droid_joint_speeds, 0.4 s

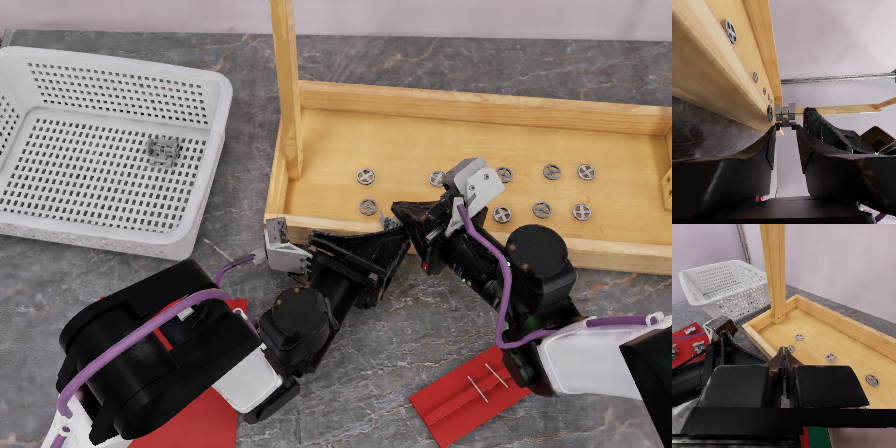R joints 24 102 33 66 -17 -2, 387 -68 120, 74 67 -4, 67 -74 -1, 0. L joints -49 131 46 84 -22 -89, 367 -65 76, 89 -45 -2, 1 -2 100, 31. Camera -23 -3 841, 47 2 -88, 3 -100 0

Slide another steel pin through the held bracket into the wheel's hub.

[0.00, -0.02, 0.01, -0.06, 0.00, -0.01, 0.82, 0.00, 0.00, 0.00, 0.00, 0.00, 0.00, 1.00]
